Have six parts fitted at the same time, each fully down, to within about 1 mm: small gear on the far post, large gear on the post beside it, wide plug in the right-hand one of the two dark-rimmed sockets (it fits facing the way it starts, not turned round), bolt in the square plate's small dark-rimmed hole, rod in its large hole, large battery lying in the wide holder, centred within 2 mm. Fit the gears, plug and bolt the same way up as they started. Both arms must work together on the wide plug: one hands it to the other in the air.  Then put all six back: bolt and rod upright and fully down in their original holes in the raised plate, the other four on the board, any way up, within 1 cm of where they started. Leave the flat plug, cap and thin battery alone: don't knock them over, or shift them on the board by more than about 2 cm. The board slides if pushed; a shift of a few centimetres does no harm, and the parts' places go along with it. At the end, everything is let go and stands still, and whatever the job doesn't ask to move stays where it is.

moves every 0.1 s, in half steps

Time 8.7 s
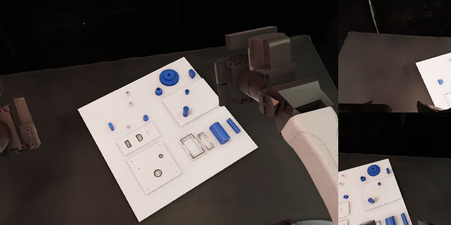C560 R539645355482567572597500524073 L419645326481566573597501524073

R514488487502506500500 L516502502498504500500
R527476474502512500500 L531506501496508499500
R564466448502528500500 L573496514500520502500
R599460432502544500500 L605488524501530502500
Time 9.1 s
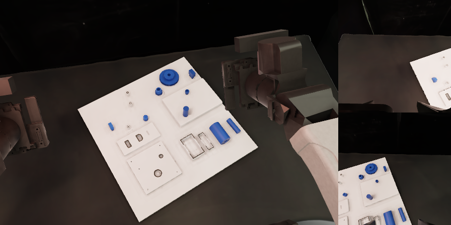C560 R544642349487567573598500517073 L427644328487566574599501516073

R627462418502560500500 L633492530500538502500
R640466409502568500500 L640504532497538503500
R644478408502570500500 L644526533491538504500
R642486407500568498500 L644540533486538505500
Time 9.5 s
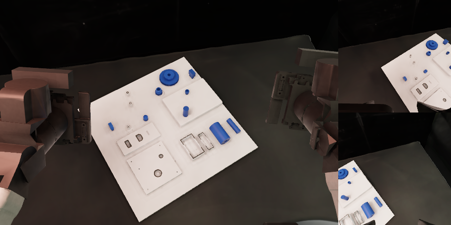C560 R568635334515565575598500481073 L452642333506565576599502490073

R621500418498558500500 L644542533488538505500
R598512427496546499500 L646538534490538506500
R567522455494528501500 L647540532490540506500
R541534475489514503500 L647544532490542508500
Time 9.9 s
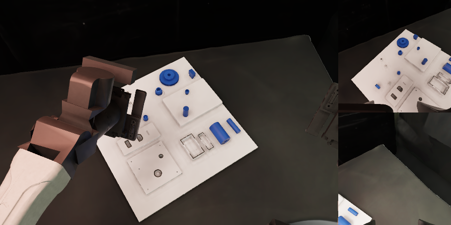C560 R585632323538561570588500453073 L477646338522568570594503467073

R517538490486502507500 L647550530490544508500
R503538497486498507500 L650552528490546508500
R496538499488496507500 L650560525490548508500
R497536497488496505500 L649566520487550509500
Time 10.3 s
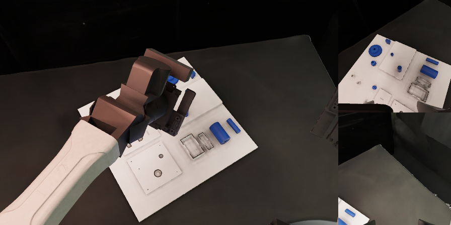C560 R587632322539561569587500451073 L501651343536570562584504447073

R497536497488496505500 L648576518487550509500
R497536497488498505500 L647582515487552509500
R497528497491498504500 L639598512487552509500
R499518498493498502500 L633608510489554510500
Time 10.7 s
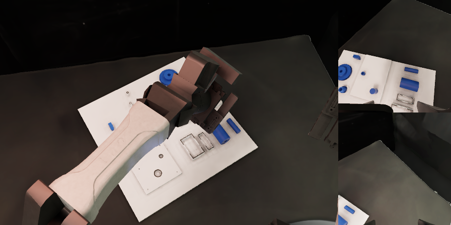C560 R587636322537564567588499452073 L525660348548572549569504427073

R499510498 L606616505489548510500
R500506500 L582618502492544508500
L543610492489532510500
L518602486487522511500
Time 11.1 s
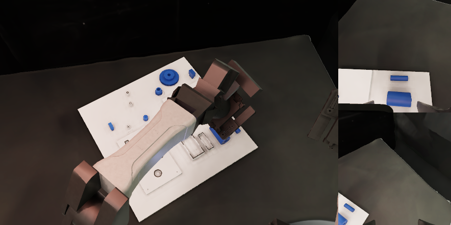C560 R586637322536565567588499453073 L536674349554576537554503416073

L508574485489514510500
L505554487492510506500
L505546489492506506500
L503548488492506506500
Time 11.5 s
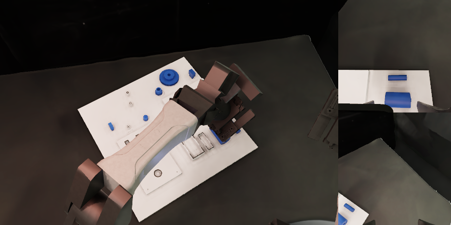C560 R586637322536565567588499453073 L537676349554576535552502415073

L503546488492506506500
L503548488492506506500
L503544488492504506500
L500532490495502505500
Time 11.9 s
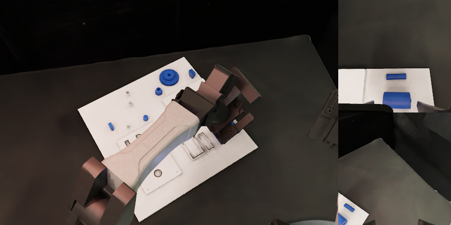C560 R586637322536565566588499453073 L537681349554578533551501414073

L500518492
L499508494
L497506495
L497504497
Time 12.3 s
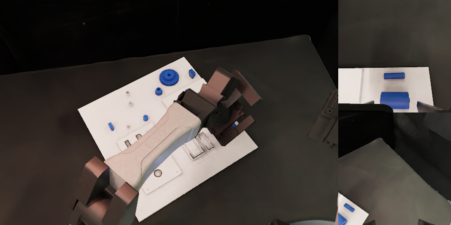C560 R586637322536565566588499453073 L537682348553579532550501413073

L497502497
hold
hold
L501494502
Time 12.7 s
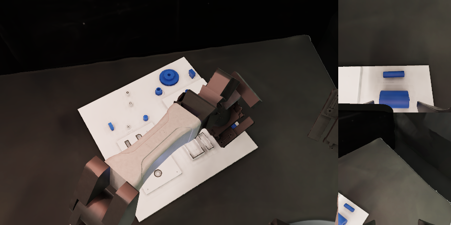C560 R586637322536566566588499453073 L537683347553579531550501413073

L501492502
L500494502
L500494502
L500494502
L500494500
L500494500
L500494500
L500494502
L500494500
L500510502500500502500
L499524504497500503500
L499532504
L501540504
L499544504497498505500
L496550501494498507500
L494550499492498508500
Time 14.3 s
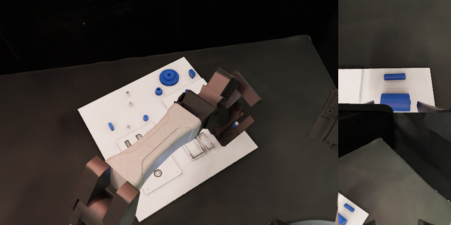C560 R586637322536566566588499453073 L538683348553578532550501413073

L494546499492498506500
L496540499494498507500
L496534499495500505500
L496534499495500505500
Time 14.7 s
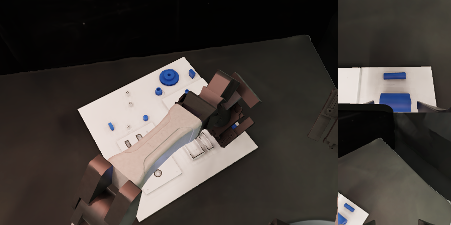C560 R586637322536566566588499453073 L537686348552579531550501413073

L496530499495500505500
L496518501
L498504501
L499492504
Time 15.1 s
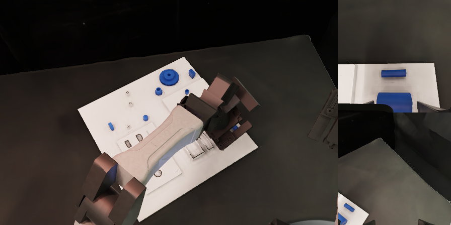C560 R586637322536566566588499453073 L537690348551581529550500413073

L501490504
L501490504
L501490504
L503490505
L501492504
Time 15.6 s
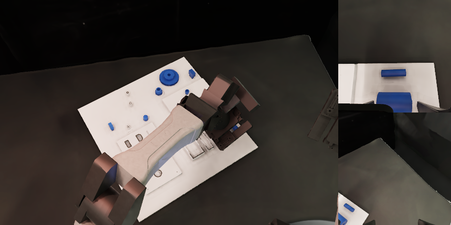C560 R586637322536566566588499453073 L537690348551581529550500413073

L501492504
L501494502
L500494502
L500496502
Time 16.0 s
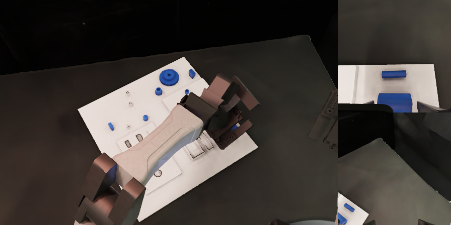C560 R586637322536566566588499453073 L537689348551581529550500413073

hold
hold
L500498500502500500460
L500498500502500500460
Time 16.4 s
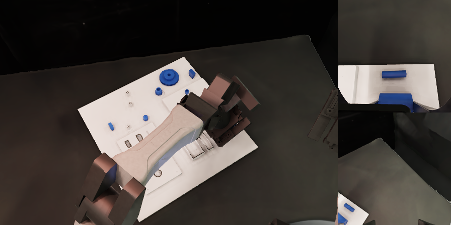C560 R586637322536566566588499453073 L537689348551581530550500413056

L498500501500498500460
L498500500500500500460
L500498500500500500460
L500500500500500500460
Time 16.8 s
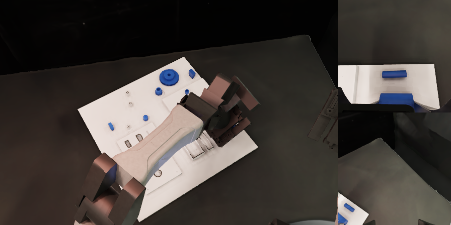C560 R586637322536566566588499453073 L537689348551581530550500413054

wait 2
L499474498503500497490
L499448498505500495490
L496398499511500490490
L498348501514500485490
L462354478509498482490
L427380453501498480490
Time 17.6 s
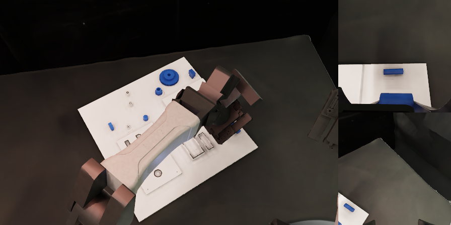C560 R586637322536566566588499453073 L534677345553579531550500413054

L400444436488498483490
L401506441481498487490
L433556461477500494490
L463576476477502501490
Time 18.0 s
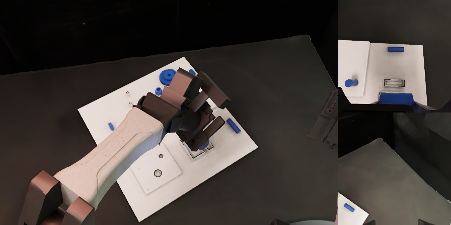C560 R586637322536566566588499453073 L519675338555579527553492416054

L488540497488504497490
L498520510495504497490
L495530505492504500490
L492540500489502502490
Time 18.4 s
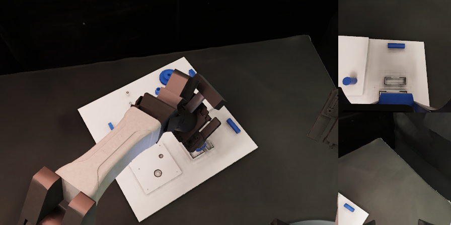C560 R586637322536566566588499453073 L518678339556579524552489415054

L494532499492502500490
L497522497494502499490
L497518497494502499490
L497518497494502499490
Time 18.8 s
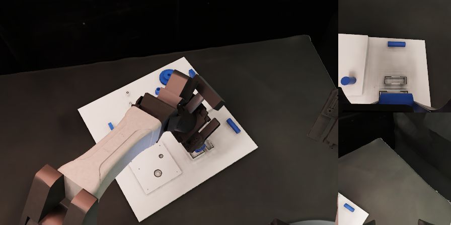C560 R586637322536566566588499453073 L518679339556580523552489415054

L497518497
L497518497
L497518497
L497518495
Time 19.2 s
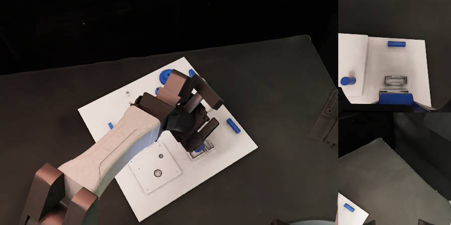C560 R586637322536566566588499453073 L517680339557579522551487415054

L499514496
L499508496
hold
hold
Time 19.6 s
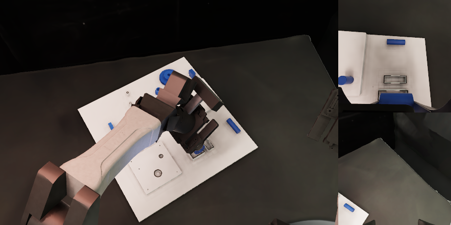C560 R586637322536566566588499453073 L517682339557580521551486415054

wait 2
L498506501500498502490
L495512503497498503490
L495516503
L495518503
L495514505497498503490
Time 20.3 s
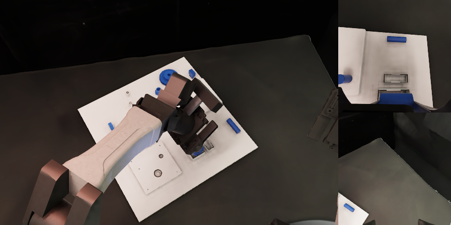C560 R586637322536566566588499453073 L517684338556581520551485416054

L495510505
L492506508
L489500512500496500490
L489500512
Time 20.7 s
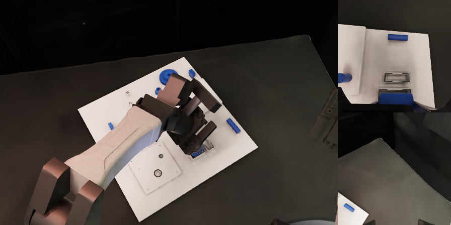C560 R586637322536566566588499453073 L516685339556581519552484416054

L489500512
L492506506507496506490
L498510501512498509490
L498510500518498513490
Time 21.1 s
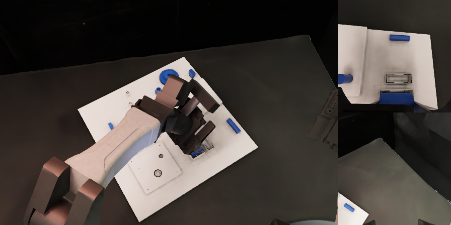C560 R586637322536566566588499453073 L516687339556580520552485416054

L494504499523498516490
L492498498523498516490
L492502498521498515490
L494504499516498512490
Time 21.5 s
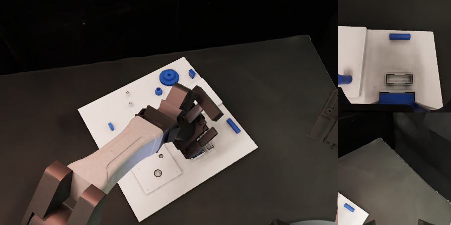C560 R586637322536566566588499453073 L517689339553580527552495414054

L495506497510498511490
L495506497506498510490
L495506497506498508490
L495506497504498507490
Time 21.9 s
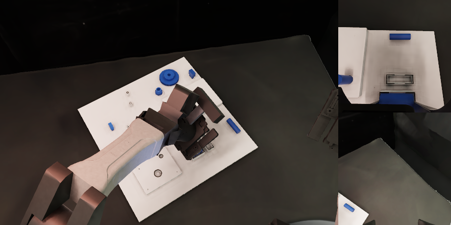C560 R586637322536566566588499453073 L517689339553580529552497415054

L495504497504498507490
L495504497504498507490
L495504497504498507490
L495504497502498507490
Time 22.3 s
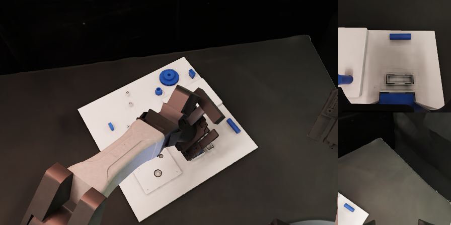C560 R586637322536566566588499453073 L517689339552580530552498415054

L495504497502500507490
L494504499502500507490
R500500500500500500460 L502490507504500501519
R500500500500500500460 L511478515505500495519
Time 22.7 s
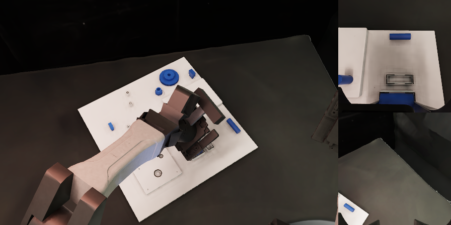C560 R586637322536566566588499453048 L517689339552580530552498415063

R500500500500500500475 L509478513505500497518
R500500498 L508480508
R486492505500496500508 L510452509508500494500
R474484512500492498500 L510426509513500491500
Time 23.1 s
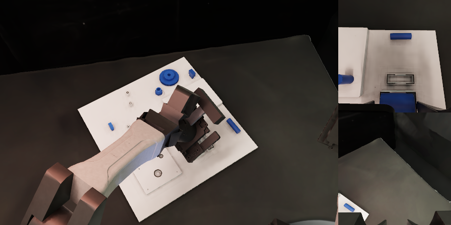C560 R585637322535566567589499454034 L517689339552580530552499415072

R440490533498482500500 L508380508515500487500
R418494550494476499500 L507334506518500486500
R397496565494472501500 L476306504522482485500
R390498572494472499500 L444298503527464484500
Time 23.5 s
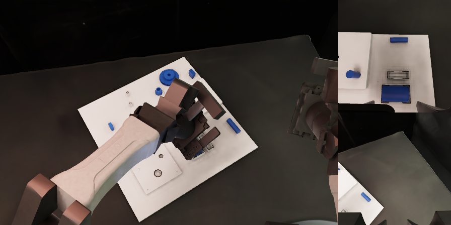C560 R570640331520571567597497474034 L514676337551579533554500416072

R385504575494472499500 L395320493524448485500
R384506577494470501500 L358354490522436487500
R382508578496468501500 L334398482515430491500
R378510579496466501500 L329422476510428492500
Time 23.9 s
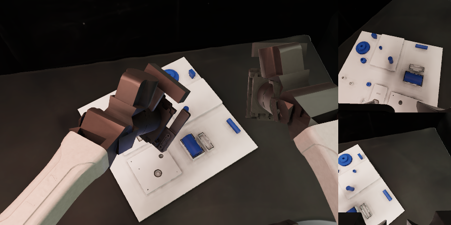C560 R550647343507578562600494495034 L493654336542572556576505436072

R374522576493462502500 L327432474511430490500
R375528574491460502500 L328434472515430491500
R374538570491458504500 L326436470515432489500
R372546569491454504500 L329440468515434489500
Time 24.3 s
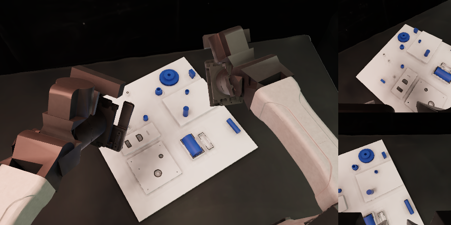C560 R531656355496583556599494515034 L464646333520567572594506468072

R380562561491452504500 L329446466515434491500
R388574555489450503500 L332452465515436491500
R416586531487454503500 L337456466516438492500
R439592514485458502500 L341458467516440492500
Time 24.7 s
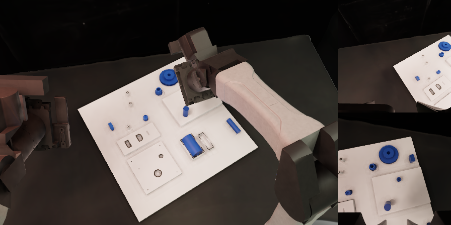C560 R517671364485587547593497536034 L434641329494562579600504504072

R463566501487468501500 L379486472504454491500
R478556490488478497500 L414514481494466490500
R484536490492486498500 L461524490490482491500
R485520492496490499500 L486532497488492491500
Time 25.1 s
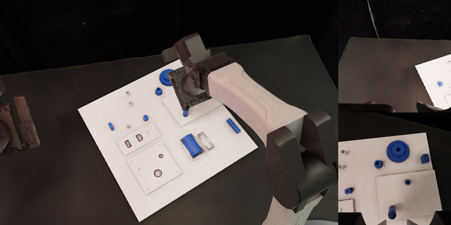C560 R515678364481589542590499543034 L419643327481564575597503522072

R487512493496492499500 L500518498493496494500
R487512493496492499500 L501504496499498496500
R487510493498494501500 L501498494
R487510493498494501500 L503496495
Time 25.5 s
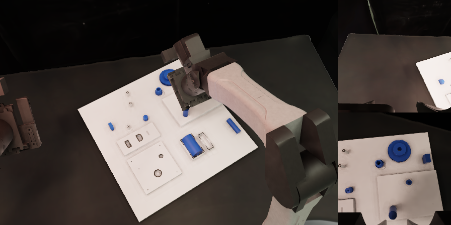C560 R514678364480589541590499545034 L419645327481566573597503522072

R489508493 L501494496
R493508494 L501494496
R497506497 L503494497
L503494497
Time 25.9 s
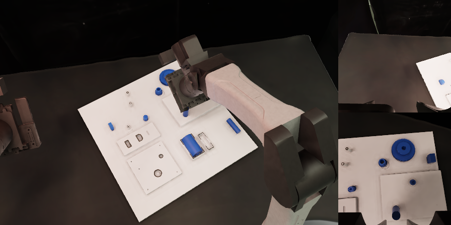C560 R513679363479589540589500546034 L419645327481566573597502523072

L503492497
L502492499
L502492499
L500490500
L500492500
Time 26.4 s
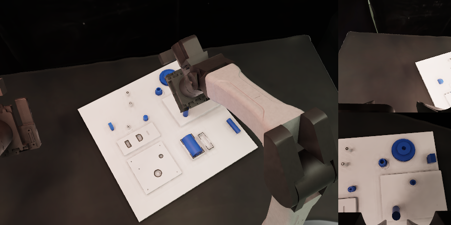C560 R513679363479589540589500546034 L419645326482566573597501523072

L500492500
L500494500
L500496500
L500496502
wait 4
R500512502499500498500
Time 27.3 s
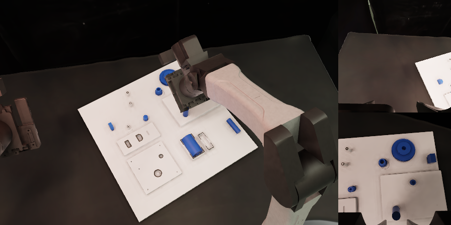C560 R513679363479589540589500546034 L419645326482566573597501523072

R498526501497500497500
R497542503495500497500
R500550502491498494500
R500542500493498496500
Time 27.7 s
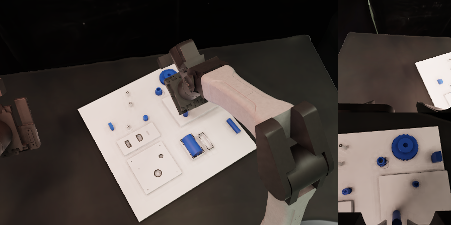C560 R513686364481591537588500547034 L419645326482566573597501523072

R500530502495498497500
R498516501
R498512501
R498506501
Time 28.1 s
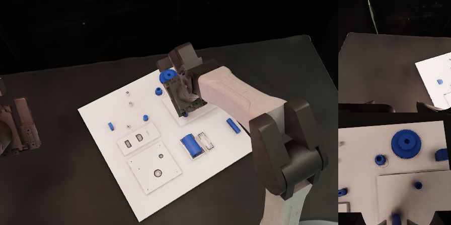C560 R513689364481591536588500547034 L419644326482566573597501523072

R500504500
hold
hold
hold
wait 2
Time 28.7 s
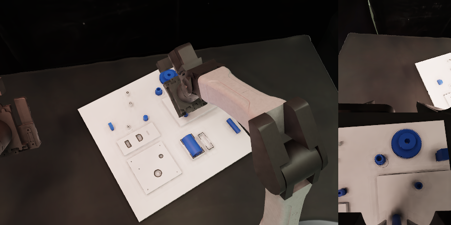C560 R513689364481591536588499547034 L419644326482566573597501523072

hold
hold
hold
R498500500500500500465
R498500500500500500465
